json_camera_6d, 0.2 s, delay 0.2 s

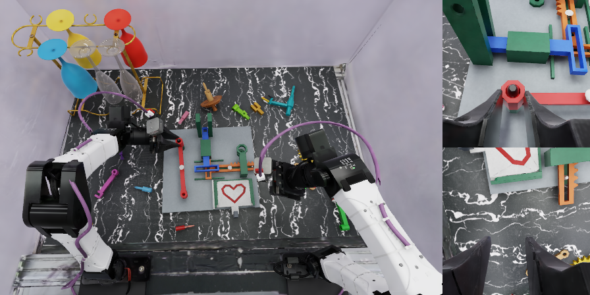R 162 112 684, -54 27 80, 8 -93 37, 38. L -154 -23 818, 95 -1 30, 13 92 -37, 24. Camera 839, 1 -37 -93
{"right": {"position": [0.162, 0.112, 0.684], "rotation": [-0.840, -0.259, -0.476, 0.079, -0.927, 0.366], "gripper": 0.038}, "left": {"position": [-0.154, -0.023, 0.818], "rotation": [0.276, -0.390, -0.879, 0.129, 0.921, -0.368], "gripper": 0.024}}

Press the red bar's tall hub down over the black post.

{"right": {"position": [0.162, 0.112, 0.684], "rotation": [-0.840, -0.259, -0.477, 0.078, -0.927, 0.367], "gripper": 0.039}, "left": {"position": [-0.156, -0.012, 0.835], "rotation": [0.290, -0.414, -0.863, 0.135, 0.910, -0.391], "gripper": 0.000}}
